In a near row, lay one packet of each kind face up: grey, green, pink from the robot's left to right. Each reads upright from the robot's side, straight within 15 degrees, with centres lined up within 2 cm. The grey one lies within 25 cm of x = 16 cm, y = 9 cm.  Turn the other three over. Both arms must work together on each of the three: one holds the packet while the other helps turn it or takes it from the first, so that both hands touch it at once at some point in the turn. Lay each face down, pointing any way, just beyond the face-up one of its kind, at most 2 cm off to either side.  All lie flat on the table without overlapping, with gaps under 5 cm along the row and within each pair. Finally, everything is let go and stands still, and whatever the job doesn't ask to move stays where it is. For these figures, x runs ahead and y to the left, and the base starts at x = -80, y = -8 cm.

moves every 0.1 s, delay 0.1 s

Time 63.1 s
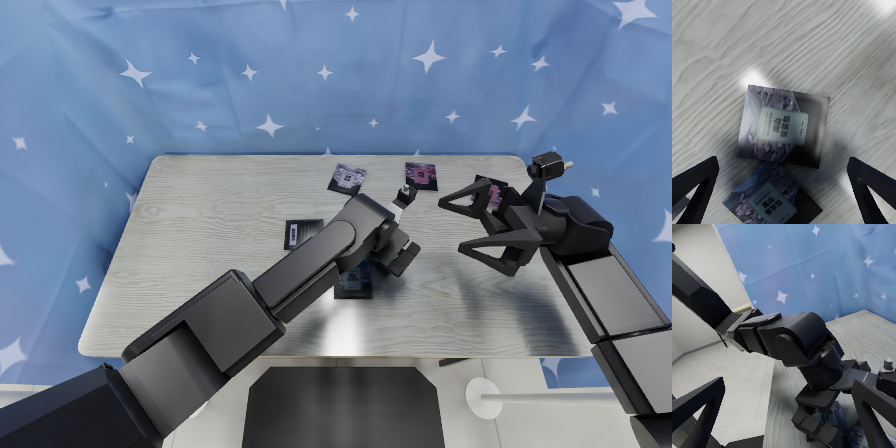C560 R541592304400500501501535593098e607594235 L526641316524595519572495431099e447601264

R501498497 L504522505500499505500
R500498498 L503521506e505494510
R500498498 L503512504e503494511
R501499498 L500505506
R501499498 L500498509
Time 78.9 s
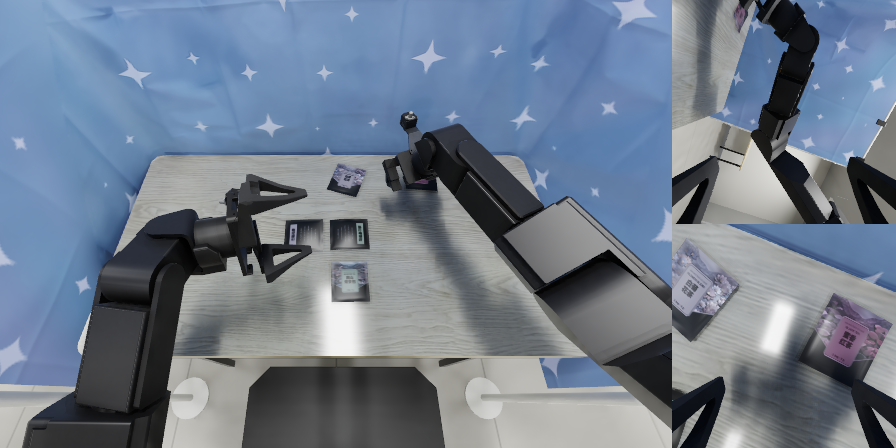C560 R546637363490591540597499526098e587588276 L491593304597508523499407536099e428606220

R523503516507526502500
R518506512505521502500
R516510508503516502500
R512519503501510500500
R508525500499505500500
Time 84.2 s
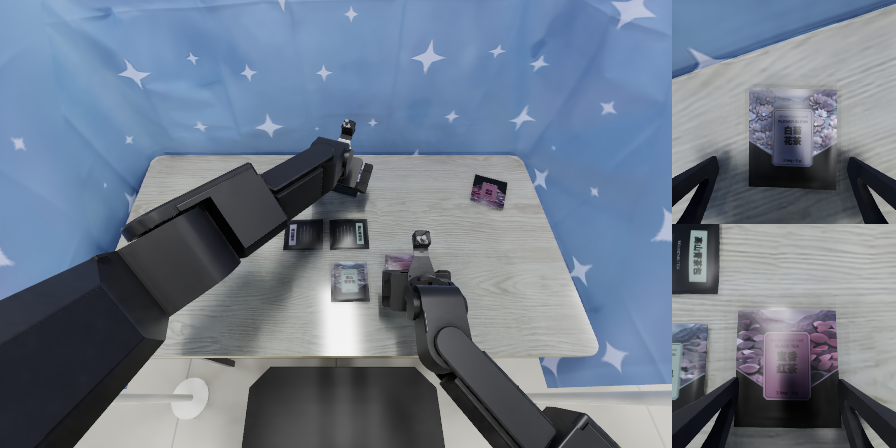C560 R537647301501586551600500499075e584606219 L505647368514590540595500467099e450578294

R499502496 L508498499
R498501495 L506498499
R498501496 L502499499
R499501496
R499500497
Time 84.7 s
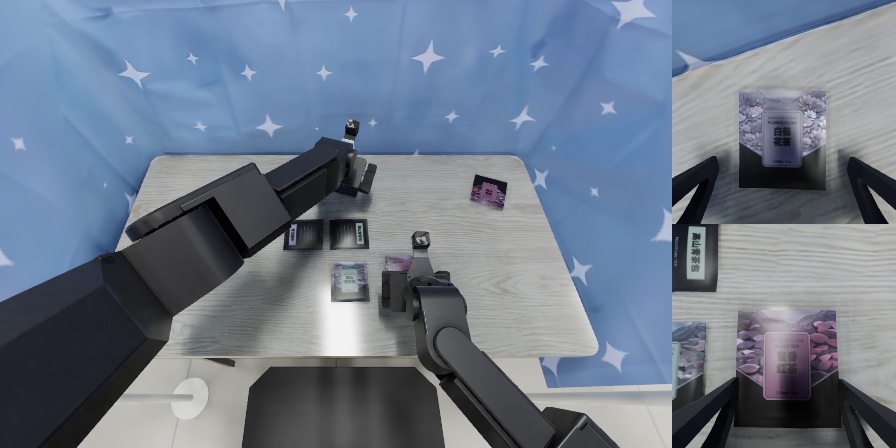C560 R537648301501586551600500499075e584606219 L507647367515590540594500467099e451578294

R499500497
hold
hold
R500499500500499500504
hold
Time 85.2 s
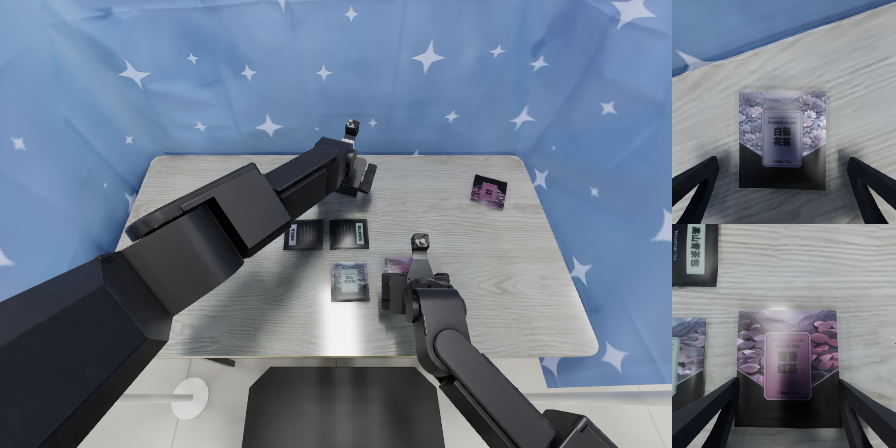C560 R537648300500587550600500500074e584606218 L507647367515590540594500467099e451578294

hold
R501498500
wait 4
R500502501 L500502501
R500505501 L500506501
R501508500 L500510500
R502510499 L501511499499501500500
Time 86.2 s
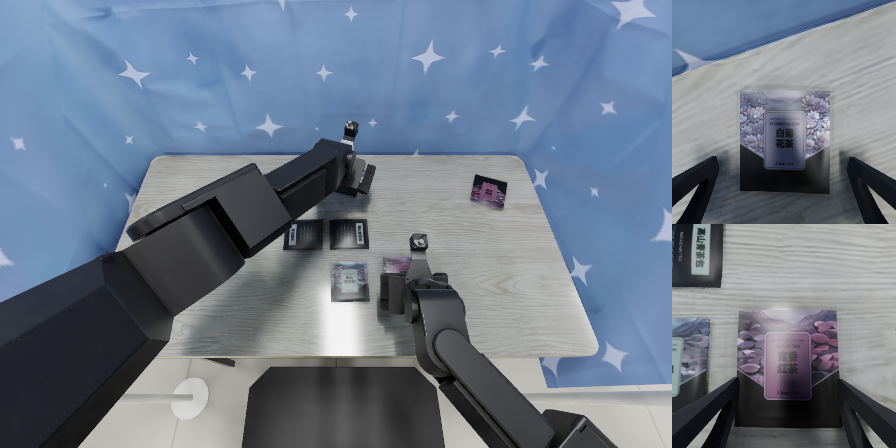C560 R536649301499586551600501500074e584606218 L506649367514590541594500467099e451578294

R503507499499501499514 L502509499
R502504499499501499514 L499507500
R501502499499500500509 L500505500
R501502500 L501504500
R502494500 L501505500500500500469
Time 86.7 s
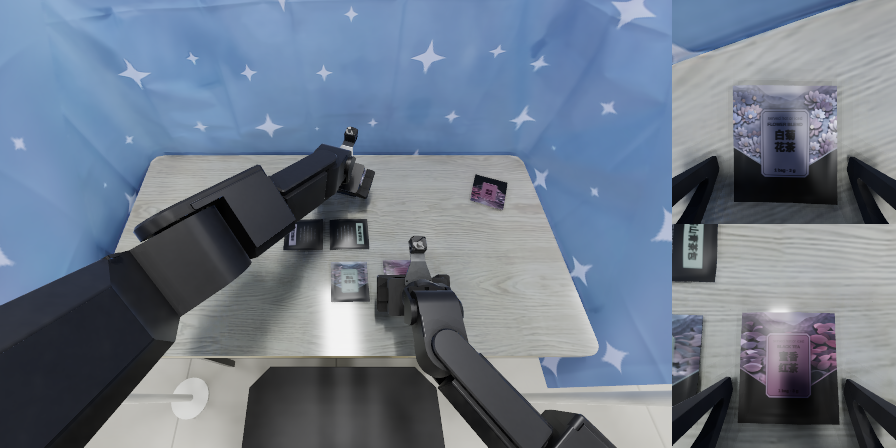C560 R536651300499586550600501501086e584606218 L506652367515591540594499466099e453578294

R502485500 L500506500500500500469
R505469505 L501503498500500500481
R507459509502501500500 L499504497499499501493
R525467521503503500513 L500504497499500501494
R537479533504504500513 L500504497499500500494
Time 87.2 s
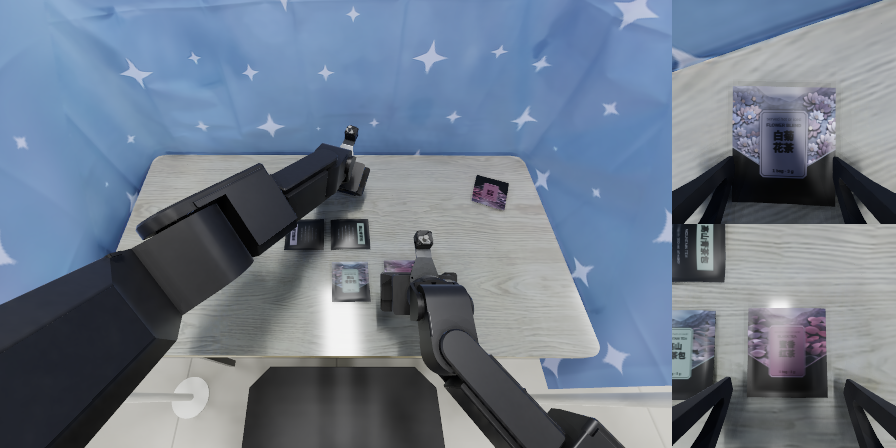C560 R538642299498589546600502499092e588605220 L507652368515590541594500466074e454578295

R558488543503506498507 L500504497499500500494
R564493545501506498500 L500504496499500501504
R563495541501507496500 L499496497
R553495535501506497500e517490515 L500488497
R532497522500504499500e508494509 L499475494
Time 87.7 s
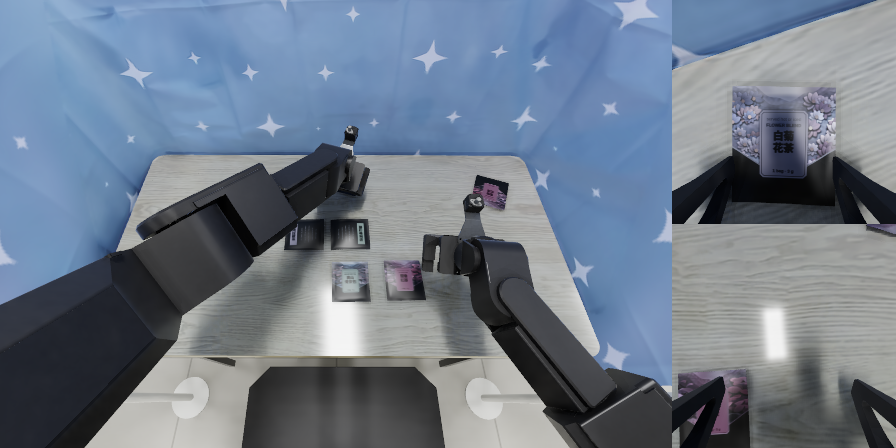C560 R560640315503588547600501492098e598601227 L507652368514591540594500467074e453578294

R521497515501504499500 L499464492502500499500
R519497521500503499500 L491473476503498499500
R523496531500504499500 L490486458502497498500
R537493550501508498500 L488499436500496498500
R543494558499510499500 L484499429500495499500
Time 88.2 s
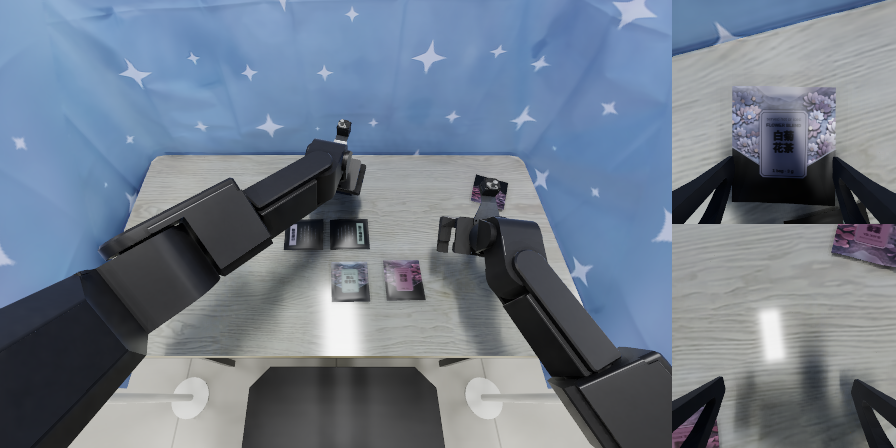C560 R570640327505589545599502485098e599598236 L500642354509591541597501477074e440584286

R549496563499511498500 L486496428501496498500
R548496563499511499500 L486493430502495498500
R546499559497511500500 L486494429501495498500
R545500559497511500500 L485495428500495497500
R536503548498510500500 L484496431500495498500
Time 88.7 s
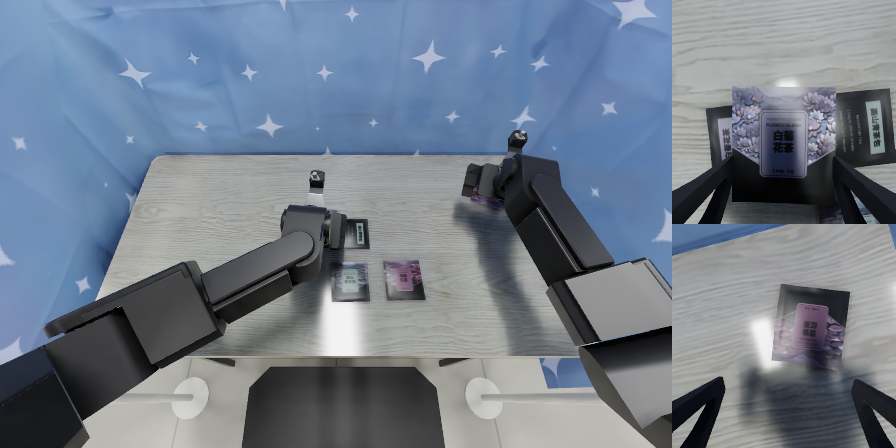C560 R590639353513590543596500472098e599593257 L490643325503590542600501491074e427594268

R524507535498508501500 L484496434500495498500e481512452
R509518517497504502500 L491501450500497498500e488510460
R504525506497503502500 L494507463498498497500
R500521502 L494509486
R498513503 L495511497
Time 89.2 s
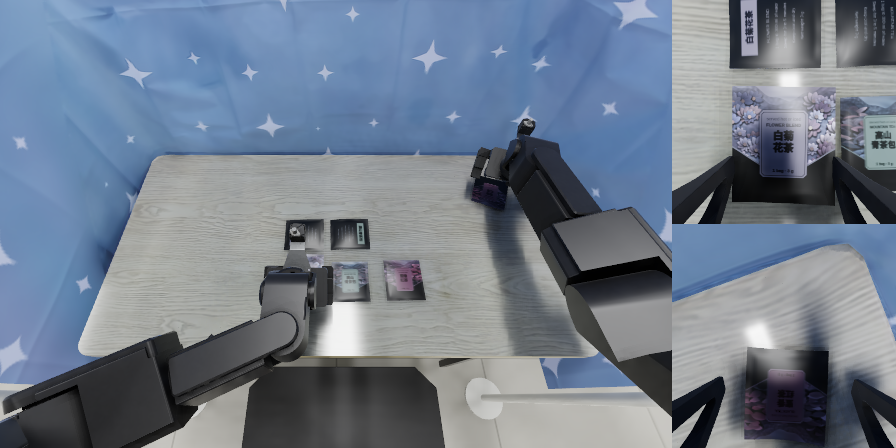C560 R599646365516591539593499464098e596587270 L484645301501591542600499499074e420599250

R498502506 L496509498
R497496506 L495508496
R497493507 L496503498
R497493507 L496502498
R496493507 L497502498
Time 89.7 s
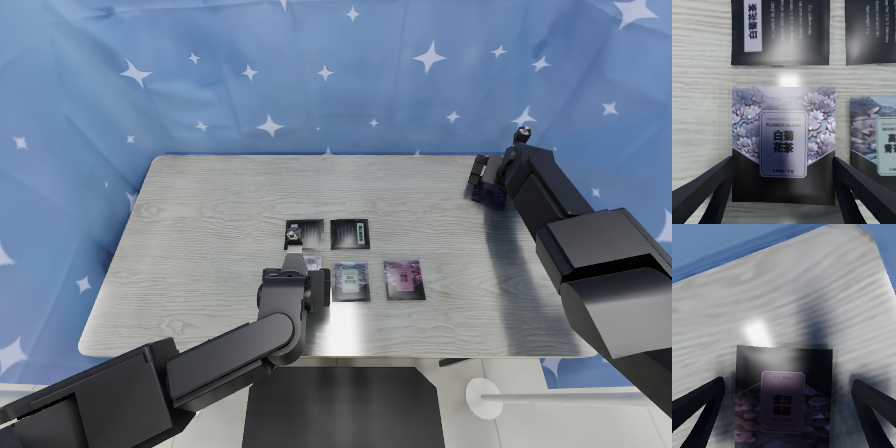C560 R600650364516591538593499463098e595587271 L483648301502590543600499499074e420600248

R497493507 L497502497
R497494505 L497501497
R498497502 L497501497
L498500498
hold
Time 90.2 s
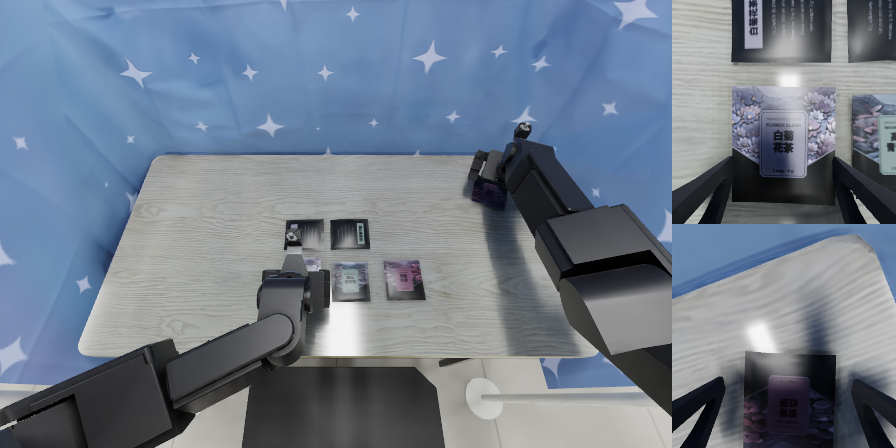C560 R599648366516591539593500463098e595586272 L483648300501591542600499499074e420600247

hold
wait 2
R501501500 L500502500
R502504501500501500500 L500505500
R502507500 L499508499
R501507499500502500500 L498509499
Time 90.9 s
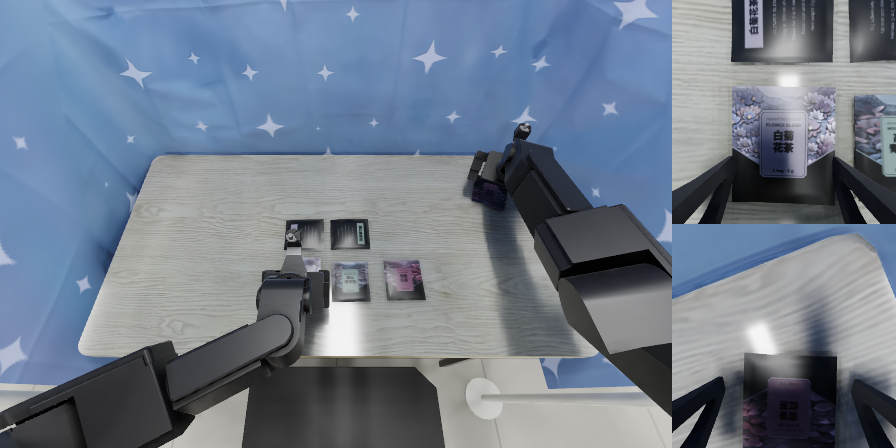C560 R599650366516591539593500462098e594587272 L482650300501590543600499499074e420600247

R501505500 L499505500500500501514
R501505499 L501502500500499501514
R501505499 L502500500500500500510
R501504500 L504500500
R500503501499500500469 L503492500
